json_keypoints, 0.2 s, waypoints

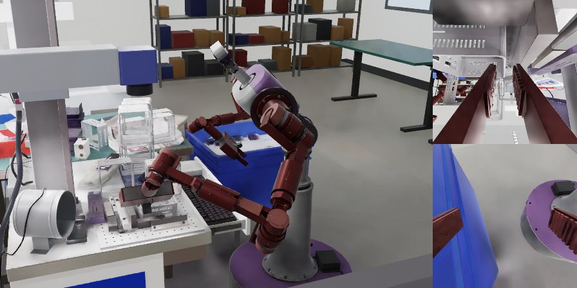R 158 -411 -83, -73 2 -69, 7 100 -4, 92. L 625 376 92, 20 -76 -62, 97 26 0, 17. Base. Camera 503 1870 841, -8 -94 -34, -100 9 0
{"right": {"points": [245.6, -413.9, -0.2, 154.6, -467.2, -80.3, 162.0, -355.5, -84.7]}, "left": {"points": [601.0, 467.7, 166.1, 642.6, 381.2, 91.7, 606.9, 371.8, 91.9]}, "base": [0.0, 0.0, 0.000]}

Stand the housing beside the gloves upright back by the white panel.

{"right": {"points": [245.5, -413.9, -0.2, 154.5, -467.2, -80.4, 161.9, -355.5, -84.8]}, "left": {"points": [607.6, 450.0, 151.0, 647.9, 362.3, 77.5, 613.6, 353.6, 77.7]}}
